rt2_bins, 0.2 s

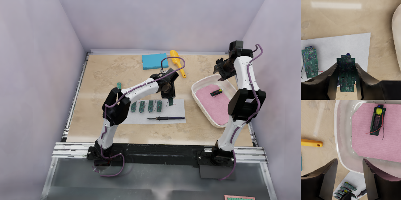R 449 -332 177, 32 -9 -94, -85 -48 -24, 47. L 343 -57 96, 38 -28 -88, 2 -95 31, 28. Camera -163 24 977, 47 4 -88, 5 -100 -2

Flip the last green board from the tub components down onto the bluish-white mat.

0 141 122 100 126 127 128 118 132 119 120 151 129 117 227
